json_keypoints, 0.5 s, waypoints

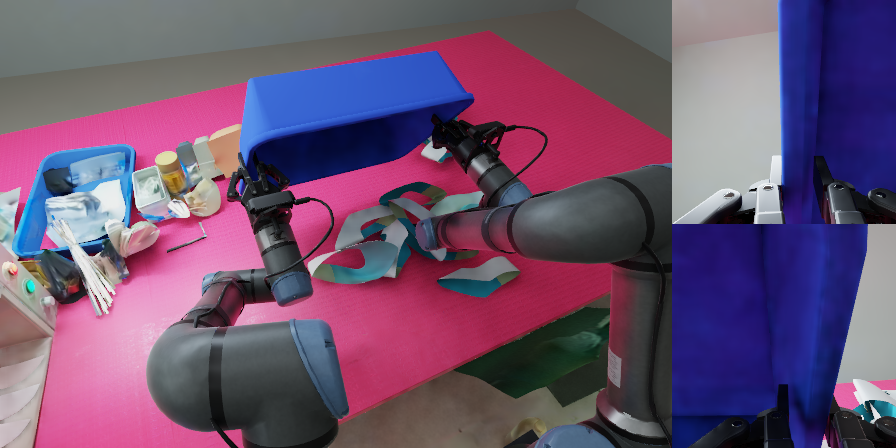R 714 -527 365, 99 -4 10, -4 -100 -7, 22. L 734 -34 402, 92 -6 39, -4 -100 -8, 23. Camera 48 98 943, 60 -30 -74, -45 -90 0
{"right": {"points": [594.7, -521.9, 353.0, 714.7, -505.8, 366.6, 713.2, -548.2, 363.6]}, "left": {"points": [623.9, -26.3, 355.7, 733.5, -55.5, 400.4, 735.1, -12.5, 403.7]}}

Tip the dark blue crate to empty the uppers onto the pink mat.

{"right": {"points": [603.3, -491.1, 375.0, 723.4, -486.2, 382.1, 722.6, -506.2, 380.9]}, "left": {"points": [630.4, 1.9, 373.5, 742.6, -14.9, 413.9, 743.3, 5.0, 415.1]}}
